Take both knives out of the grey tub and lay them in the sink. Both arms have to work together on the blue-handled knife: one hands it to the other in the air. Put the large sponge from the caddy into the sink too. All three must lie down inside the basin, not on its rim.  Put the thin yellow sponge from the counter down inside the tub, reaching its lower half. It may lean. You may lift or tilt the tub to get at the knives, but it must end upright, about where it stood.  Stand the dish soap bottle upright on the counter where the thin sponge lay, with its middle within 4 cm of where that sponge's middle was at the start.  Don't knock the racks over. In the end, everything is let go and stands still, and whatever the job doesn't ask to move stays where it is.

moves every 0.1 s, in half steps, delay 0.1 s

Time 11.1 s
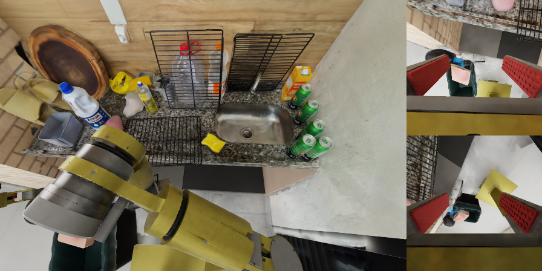C562 R460633265486599492548500412084e527582236 L347644273495594535599500513084e282582219 E500526

B519499505
B519500506
B519500506
B519500505
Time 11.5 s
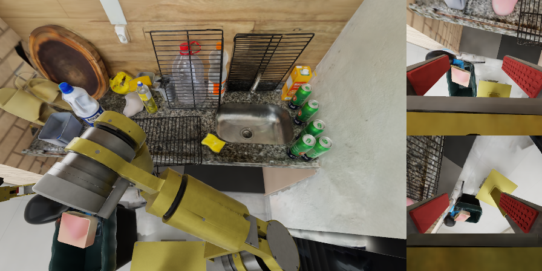C562 R459633270487599492548500412084e526582242 L346644278495594535599500514084e282582222 E500526

B519500505
B519500505
B519500505
B519500506
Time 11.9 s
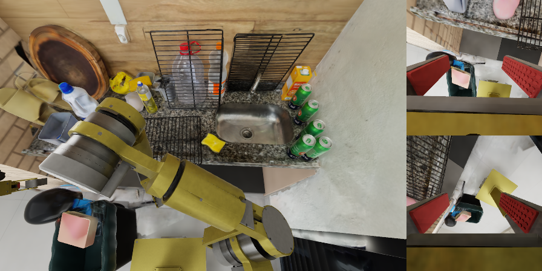C562 R458633276487599492549500413084e525582247 L345644282495594535599500515084e282582226 E500526

B519500506
B519500505
B519499505
B519499505
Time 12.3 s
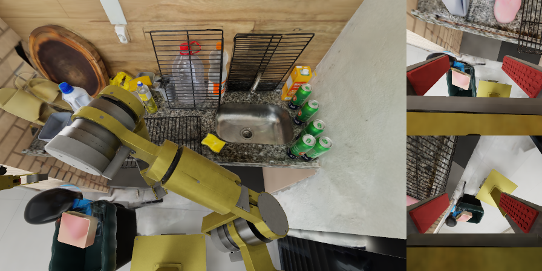C562 R457633281487599492550500413084e525582253 L344644285494594535599500516084e281582229 E500526

B519499505
B519500506
B519500506
B519500505
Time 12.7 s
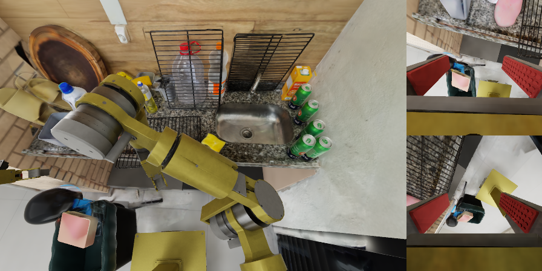C562 R456633286487599492551500414084e524582259 L343644289494594535598500517084e281582232 E500526

B520500505
B520500505
B520500505
B519500506
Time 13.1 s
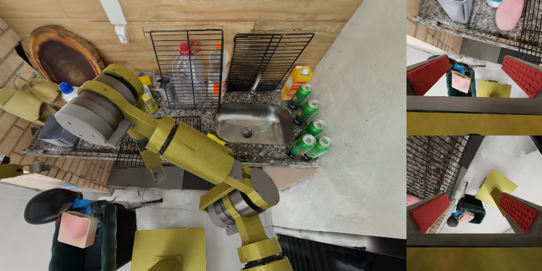C562 R455633291487599492552500414084e523582265 L341644294494594534598500518084e280582236 E500526

B519500506
B519500505
B519500505
B519499505
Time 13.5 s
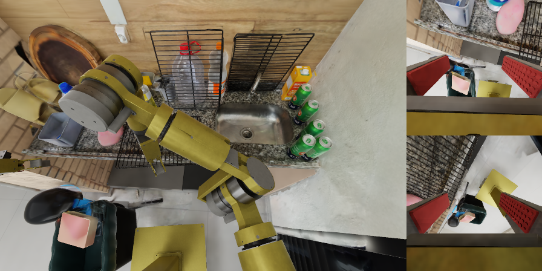C562 R454633296487599491553500415084e522582271 L340644297493594534598500519084e279582239 E500526

B519499505
B519499506
B519500506
B519500505
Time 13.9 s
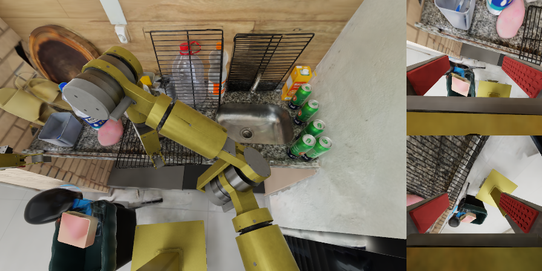C562 R453633301487599491554500416084e521582276 L339644301493594534598500520084e279582242 E500526

B519500505
B519500505
B519500505
B519500505
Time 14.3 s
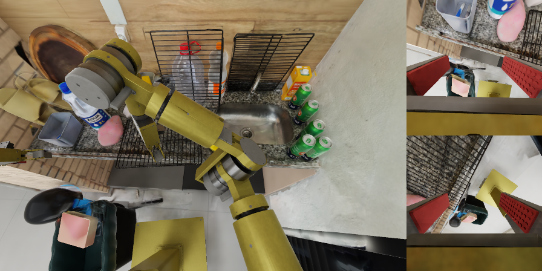C562 R452633306487599491554500416084e520582282 L338644305493594534598500521084e278582246 E500526

B519500506
B519500506
B519500505
B520500505
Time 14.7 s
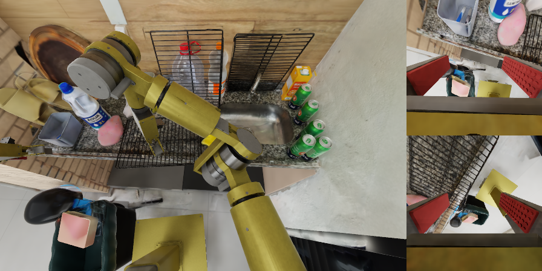C562 R450633311487599491555500417084e519582287 L337644309492594534598500522084e278582249 E500526

B520499505
B520499505
B519499506
B519500506
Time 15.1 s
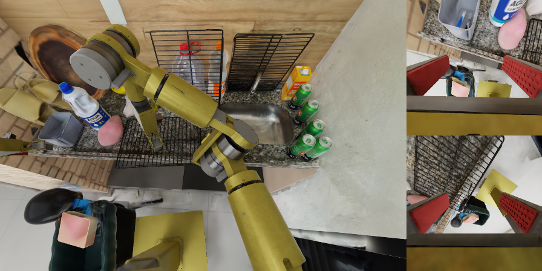C562 R449633316487599491556500417084e518582293 L335644313492594534597500523084e277582253 E500526

B519500505
B519500505
B519500505
B519500505
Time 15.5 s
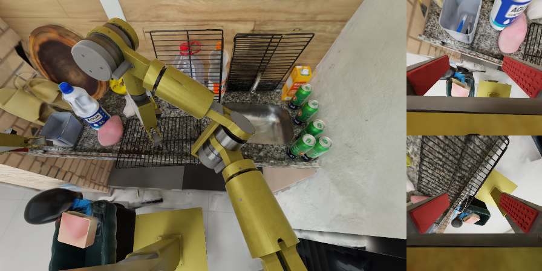C562 R447633321487599491557500418084e517582299 L334644317492594534597500524084e276582256 E500526

B519500505
B519500505
B519500506
B519500506
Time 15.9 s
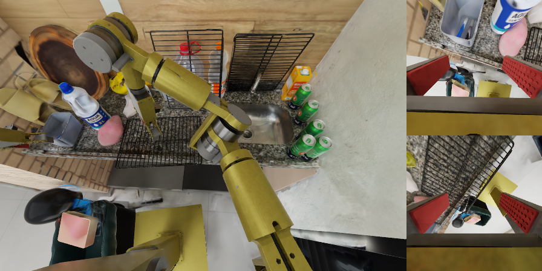C562 R446633326487599491558500418084e516582305 L332644321491594534597500525084e275582259 E500526

B519499505
B519499505
B520499505
B520500505
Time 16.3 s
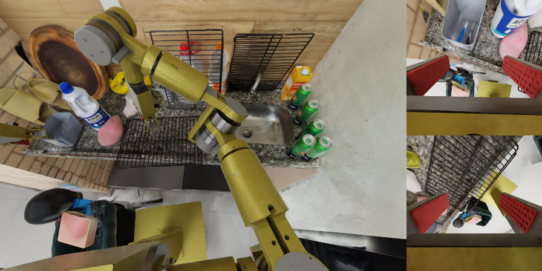C562 R444633331488599491558500419084e514582310 L331644325491594534597500526084e274582262 E500526

B515500504
B509501503
hold
hold
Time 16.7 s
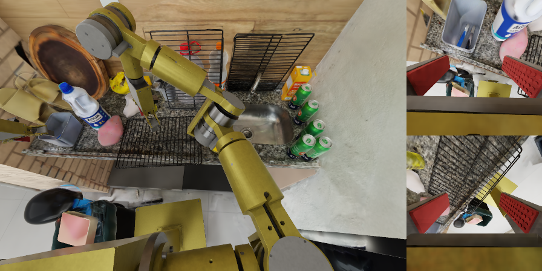C562 R443633335488599490559500419084e513582315 L330644328491594534596500527084e274582265 E500526

hold
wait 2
L497496506e502500502
L491490521500502502500e507506507
L484480540501506504500e514512514
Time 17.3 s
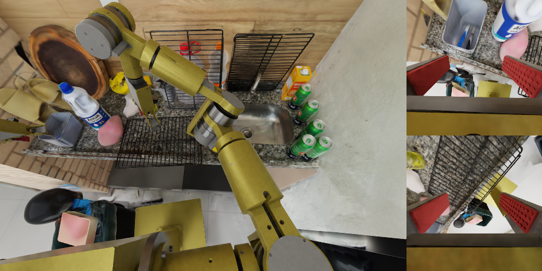C562 R443633335488599490559500419084e513582315 L329644329490594534596500527084e274582265 E500526

L480474554503508506500e519518521
L473472561501508506500e525524526
L467476560495508505500e530530528
L463484551492508503500e534534529
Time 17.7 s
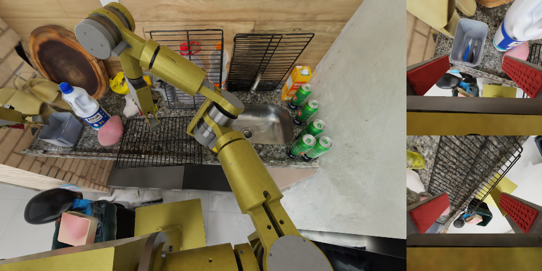C562 R443633335488599490559500419084e513582315 L323639340487593535598506521084e278587269 E500526

L464496539488510502500e537538527
L464512525482512500500e541540528
L470526510477512495500e541540524
L479538493475512492500e541540522
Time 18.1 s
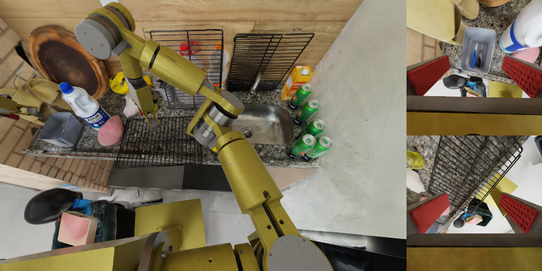C562 R443633335488599490559500419084e513582315 L314639347489596525599509511084e286595275 E500526

L486544482475514492500e540538518
L493546475475514490500e536532515
L502542474477512489500e531526512
L505532477481510491500e525518510
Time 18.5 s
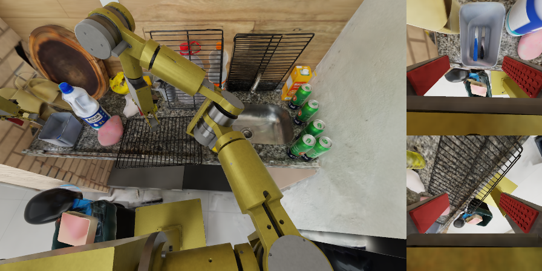C562 R443633335488599490559500419084e513582315 L311648343496600507600504499084e293602279 E500526

L504518484489506494500e515510506
L503506494e504504501
hold
hold
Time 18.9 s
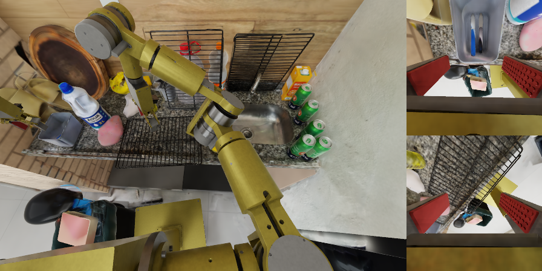C562 R443633335488599490559500419084e513582315 L311651341500600500600500495084e296604280 E500526

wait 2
L500504502500500500494
L499508504500500500494
L497516506500498500494
L497522508500496500488
L497526508500498500488
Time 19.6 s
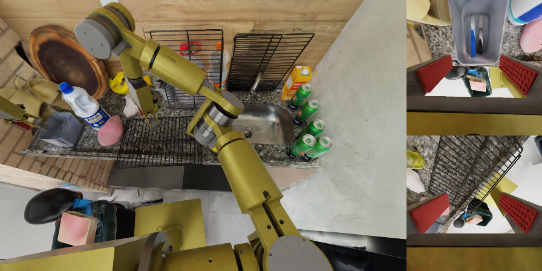C562 R443633335488599490559500419084e513582315 L311654342500600501600500496077e296605279 E500526

L497524510500498500488e512518502
L495524507500496500488e514518502
L499526508500498500488
L497526506499500504488
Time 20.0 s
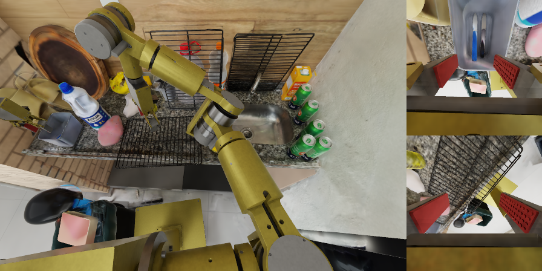C562 R443633335488599490559500419084e513582315 L310659344500600501600500498058e298609279 E500526

L500526502499502508488
L500526500499504510488
L500526500501504510488
L500526500500504512488
